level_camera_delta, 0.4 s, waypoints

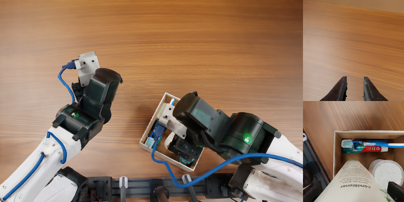R 68 665 128, -38 91 19, 45 0 89, 71. L -171 676 303, -27 55 79, 95 1 31, 20. Camera 890, 0 95 31, 100 0 0

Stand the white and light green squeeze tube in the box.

R504555497498500497461 L500500500500500500499
